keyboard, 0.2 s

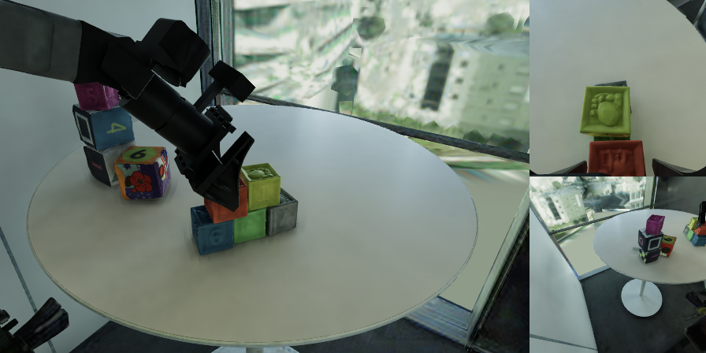R -58 281 451, 64 72 28, 40 0 -92, 73. Camera 374, 1 49 87, 100 -2 0

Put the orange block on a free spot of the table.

> d1 r1 x2
